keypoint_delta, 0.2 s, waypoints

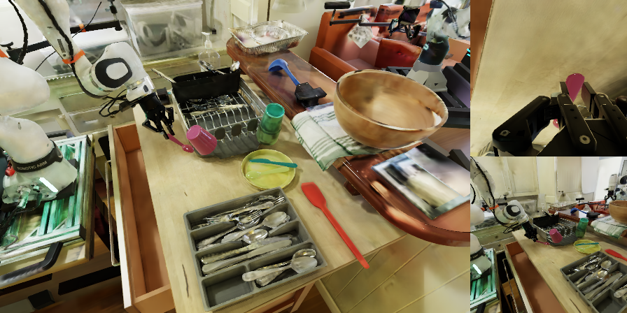R -255 614 740, 40 87 -29, 62 -2 78, 21. Camera 655, 0 70 71, 100 0 0

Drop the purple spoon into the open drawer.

R496464447493514537469513502
